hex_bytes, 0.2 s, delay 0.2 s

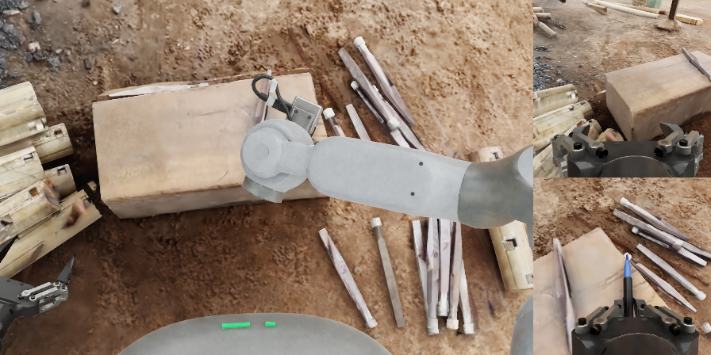R 67 1096 379, 18 91 38, 91 0 -42, 13. L -343 1010 175, 23 57 79, 96 0 -28, 97. Camera 1258, 0 96 28, 100 0 0

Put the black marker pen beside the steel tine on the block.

8367217E08787FD6FCFFF800800800800800800000
